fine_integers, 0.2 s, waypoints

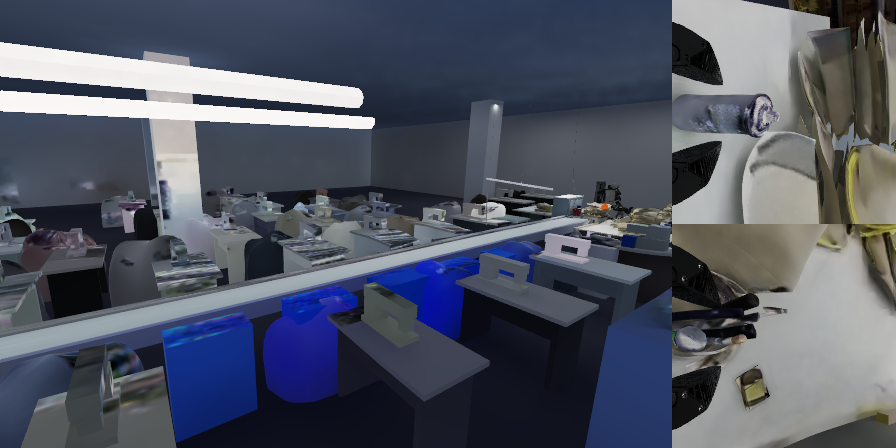R 591 -427 84, 28 -57 -77, -91 -40 -4, 59. L 301 488 45, 95 -6 -30, -6 -100 0, 57. Camera 5517 -7418 1355, -95 23 -21, 23 97 0
59142,-42698,8379,22266,-14727,8349,5937,30145,48831,4450,25018,-788,18328,5698

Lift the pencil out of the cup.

59002,-42992,8716,22228,-14724,8394,6014,29012,48659,4861,25015,-793,18328,7028
